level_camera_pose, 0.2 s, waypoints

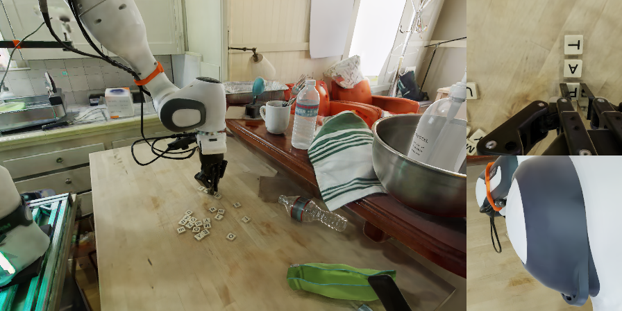R -63 458 638, 0 100 0, 57 0 82, 17. Camera 478, 0 46 89, 100 -1 0
R484615409500600500557500582017

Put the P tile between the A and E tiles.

R484616410500600500556500583004
